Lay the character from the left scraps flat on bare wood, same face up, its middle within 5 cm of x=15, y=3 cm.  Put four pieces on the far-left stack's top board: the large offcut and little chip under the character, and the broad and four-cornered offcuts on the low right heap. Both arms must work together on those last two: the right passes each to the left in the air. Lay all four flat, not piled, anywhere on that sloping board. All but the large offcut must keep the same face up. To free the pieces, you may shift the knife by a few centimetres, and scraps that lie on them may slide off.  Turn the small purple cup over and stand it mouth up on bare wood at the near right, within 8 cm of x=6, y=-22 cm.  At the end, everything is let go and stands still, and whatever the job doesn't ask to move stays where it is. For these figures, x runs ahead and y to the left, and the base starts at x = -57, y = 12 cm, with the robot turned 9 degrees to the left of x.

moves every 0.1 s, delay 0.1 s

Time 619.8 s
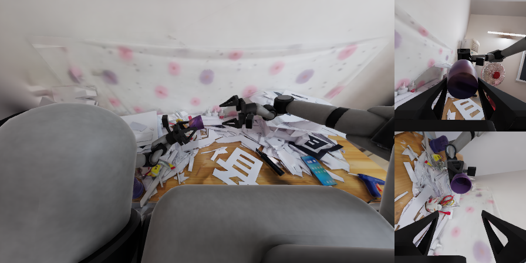C545 R525576349404527504474405517089e605538281 L498583341586456525516477404059e417553273

L510500505
L508499505
L508498504
L507498503
L506498503
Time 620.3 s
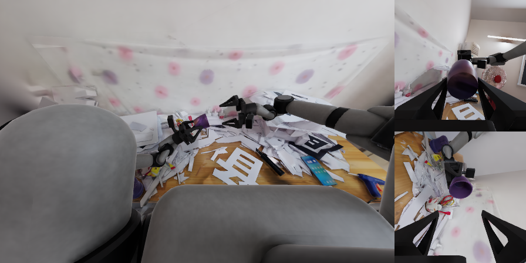C545 R525576349404527504474405517089e605538281 L503582342584452526516476404059e419557275

L505498503
L505499502
L506499502
L505500502
L502500501
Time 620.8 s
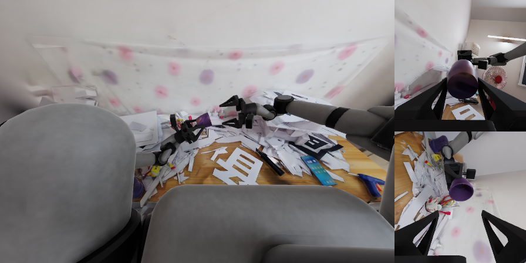C545 R525576349404527504474405517089e605538281 L506581343584452526516476404059e420557276

hold
hold
hold
R491502498
R482504496
R476506493
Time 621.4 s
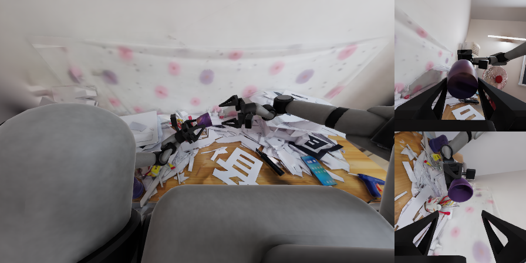C545 R524576349404527505474405516089e605539281 L506581343584452526516477404059e421557277

R476507493
R484504495
R488504496
R488504497e499508501
R487504496e499509501
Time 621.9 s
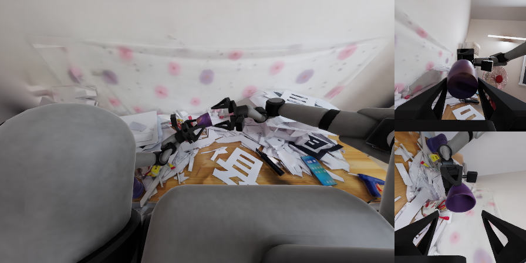C545 R516579347404527504474405516089e604540282 L506581343584452526517477404059e421557277

R491502497
R494501499
R494501500
R492501498
R492502498
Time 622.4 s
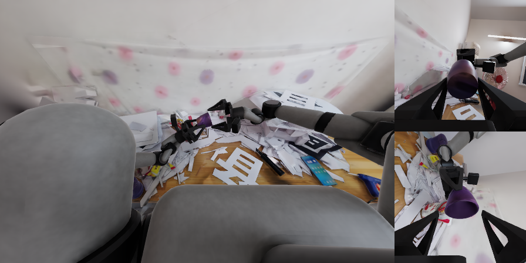C545 R512579346404527504474405517089e604542282 L506581343584452526517477404059e421557277

R493502497
R493504497
R495504497
R496503498
R498502498
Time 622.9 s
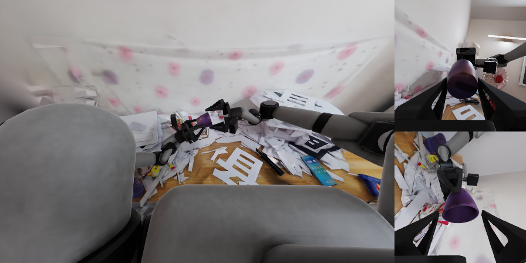C545 R510580346404526504475405517089e604543282 L506581343584452526517477404059e421557277

R498502498500500500465
R498502499500499500465
R499502499500499500478
R498500499500500500488
R499500499500500500488
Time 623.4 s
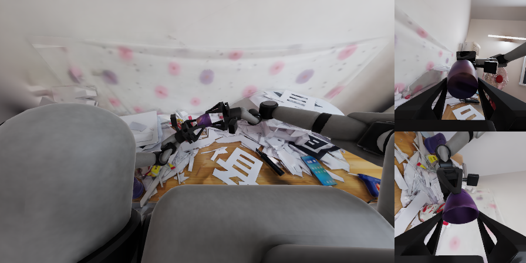C545 R509580346404526504475405517067e603543282 L506581343584452526517477404059e421557277

R500501499500500500488
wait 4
L501500500500500500521
L501500500500500500521
L500499500500500500516
R501497503
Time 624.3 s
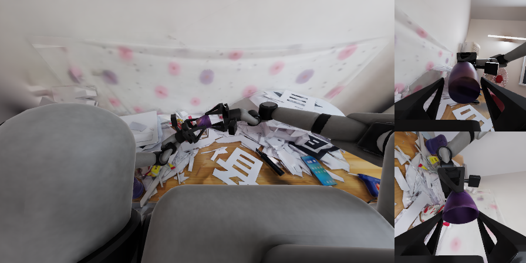C545 R509581345404527504474405517067e604543282 L506581343584452526517477404077e421557277

R501497503
R501498502
R500498502
R512496504 L491503498
R523494505 L483505496
R533496504 L474506494
R536498502500501499490 L471507494
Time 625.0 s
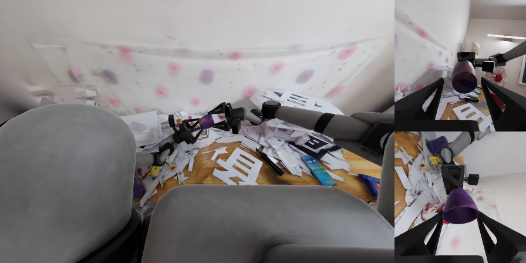C545 R514580345404527503474405517067e605542281 L502582342584453526517477404078e419557275

R535501496501501494490 L473506494
R535506492502502489490 L475506495
R534508487503502487490 L485503496
R531510483502501488490 L494501499
R531514482502501488490
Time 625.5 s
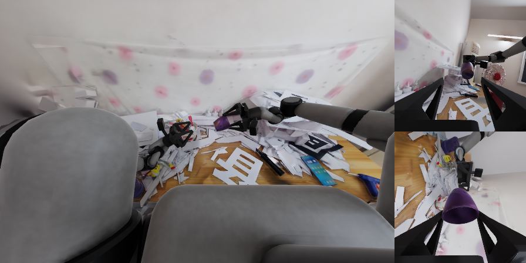C545 R531581342408539506462409515067e610534274 L492585340584453526517477404078e416555271

R531514484502502488490
R531512484502502488490
R531511483502502488490
R531511483503502488490
R530511483503502489490
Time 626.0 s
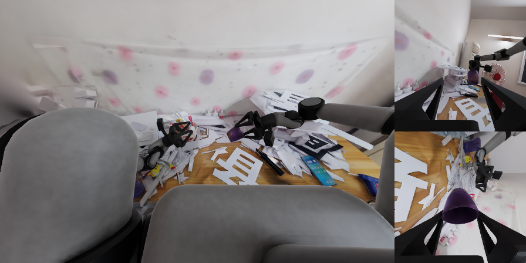C545 R546589333419557510444418513067e614525263 L492585340584453527517477404078e416555271

R530510484502502489490
R531510483502502489490
R531510484502502488490
R530510483502502489490
R530510483503502489490
